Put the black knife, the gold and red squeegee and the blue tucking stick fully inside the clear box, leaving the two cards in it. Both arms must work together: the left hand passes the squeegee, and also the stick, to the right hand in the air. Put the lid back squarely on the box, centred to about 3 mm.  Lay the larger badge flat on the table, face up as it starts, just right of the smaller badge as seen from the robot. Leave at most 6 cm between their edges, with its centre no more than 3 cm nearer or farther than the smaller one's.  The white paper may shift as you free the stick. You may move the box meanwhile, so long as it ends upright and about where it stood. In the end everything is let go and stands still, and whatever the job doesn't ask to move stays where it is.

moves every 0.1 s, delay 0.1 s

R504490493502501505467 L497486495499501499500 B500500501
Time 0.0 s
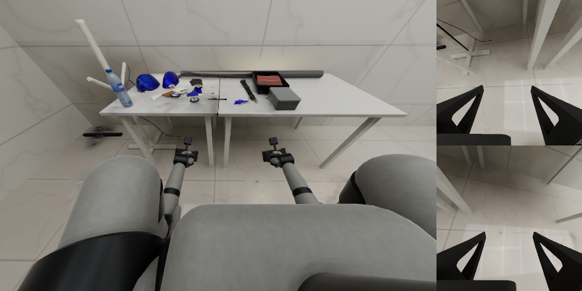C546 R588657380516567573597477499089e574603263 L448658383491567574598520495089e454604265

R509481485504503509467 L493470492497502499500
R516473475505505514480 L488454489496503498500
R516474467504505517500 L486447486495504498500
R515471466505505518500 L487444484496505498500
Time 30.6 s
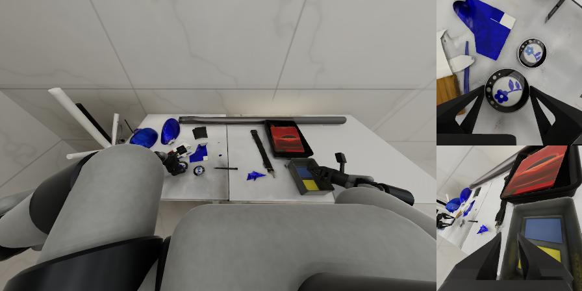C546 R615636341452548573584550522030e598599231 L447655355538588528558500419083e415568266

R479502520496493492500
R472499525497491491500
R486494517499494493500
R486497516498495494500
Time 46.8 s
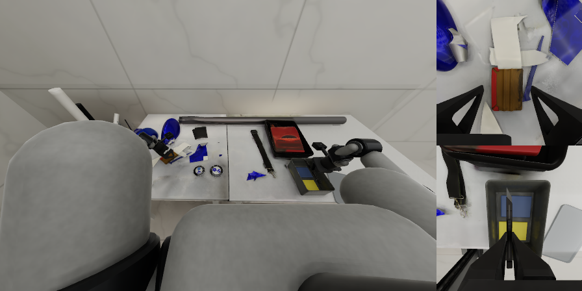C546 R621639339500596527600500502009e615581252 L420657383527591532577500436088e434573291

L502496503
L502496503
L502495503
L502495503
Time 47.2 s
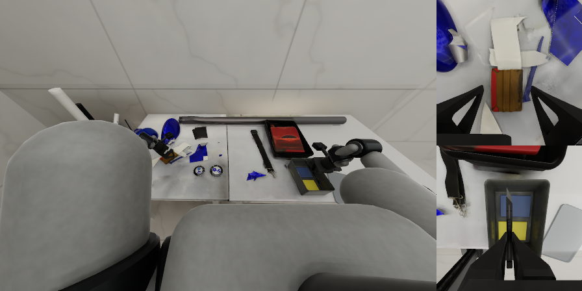C546 R621639339500596527600500502009e615581252 L420657384527591532577500436088e434573292

L500496502
L500497502
L500498501
hold
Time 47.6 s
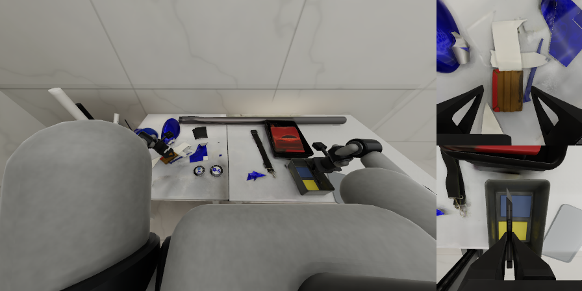C546 R621639339500596527600500502009e616581252 L421656384527591532577500436088e435572292

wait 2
R499506500 L500506499
R499512499 L500512499
R500522499 L501517498
R502528500 L502517499
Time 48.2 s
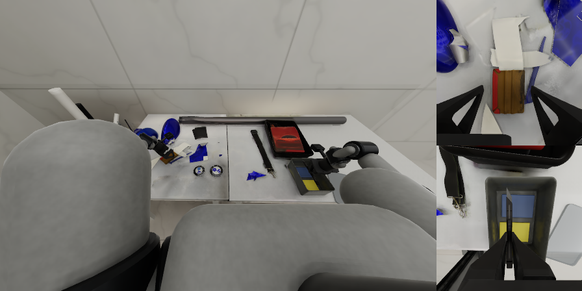C546 R620643339499596527600500502009e615581251 L420659384527590533577500436088e437573293

R500532499 L503513501
R501531502 L506511502
R501524503 L508510501
R500516505 L509510500
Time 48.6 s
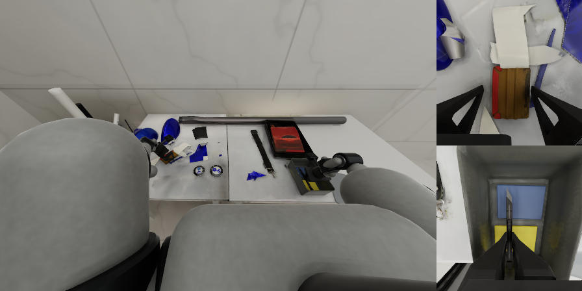C546 R620658337500597525600500501009e615582252 L418663385526590534577501436088e443575298

R500508506 L507509497
R500505507 L500504499
R499503504 L499503499499499500472
R499500504 L499503498499499500472
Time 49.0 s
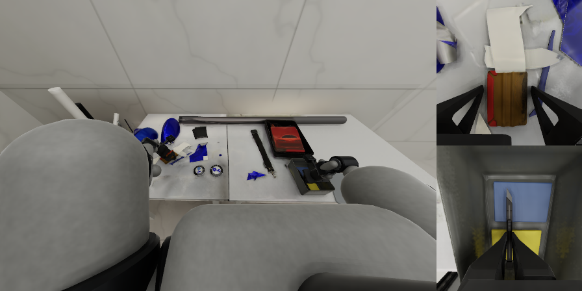C546 R621662338500597525600500501009e614583253 L421664385528590533577500436082e445576298

R500498504 L501503498499500500485
R500498504 L502503499499500500489
R500499504 L500503498499500500489
R500499504 L500503499500500500489
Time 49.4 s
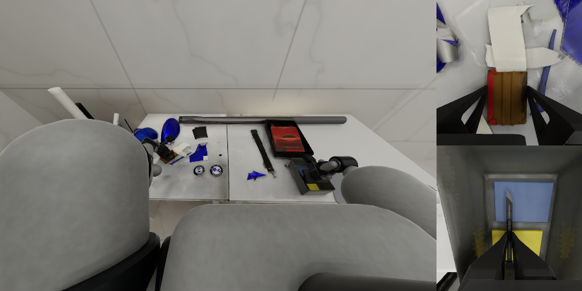C546 R620662338500597526600500501009e614583253 L420664385528590533577500436072e446576298

R500499503500500501520 L501503499
R500499502500500501520 L500503498
R500500501500500500516e497505500 L500502499
Re497505499 L498502499
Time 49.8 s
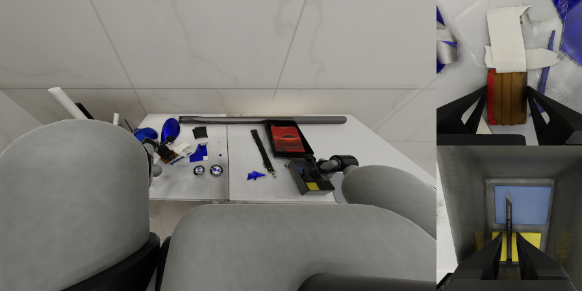C546 R621661339499596526600500501025e614583253 L421664385528590533576500435072e446576298

R498502498 L499502499
R499501499 L499501499
L498501499
L498498497
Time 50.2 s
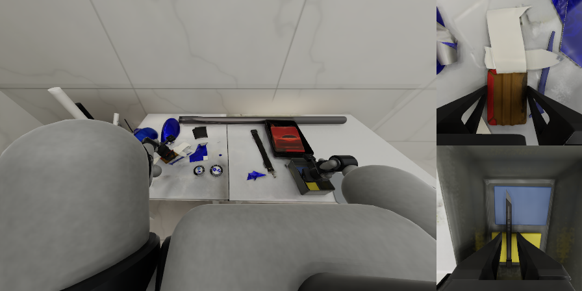C546 R621661339499596526600500501027e613584253 L421664385528590533576500435072e445576297

L497494496
R499497500 L489482492e471471493
R500493500 L484470492e465460492
R500484500 L479458495500498502490e465464487
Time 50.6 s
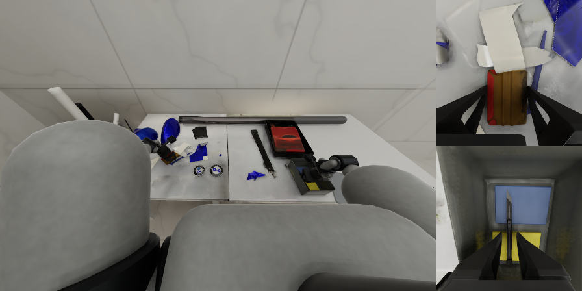C546 R620660339499596526600500502027e613584253 L424664382530590531575497434072e438574293

R500477498 L475454500502498503490
R502473499 L486472502
R501477499 L495491500
R501483498
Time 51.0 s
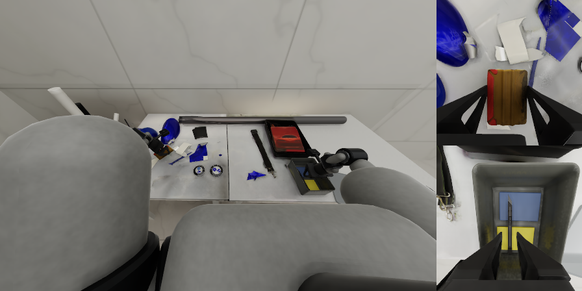C546 R620650340498596527600501502027e614583252 L417650382527590533577500436072e428564289

R501486498
R501493498 L501499501
R501494498 L501498502
R501494498 L500499502
